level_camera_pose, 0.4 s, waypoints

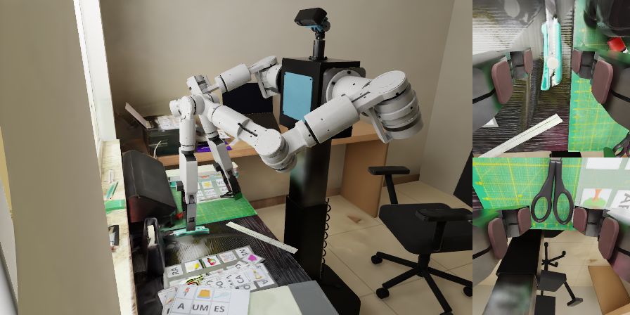R -7 664 1350, 30 95 10, -32 0 95, 63. L -181 665 1104, -4 100 0, -27 -1 96, 73. Camera 711, 0 34 94, 100 0 0
R498666587530595510468500595063 L455666526496600500473499596073

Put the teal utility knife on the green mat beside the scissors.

R498668587530595510469499595062 L454673526496600500473499596046
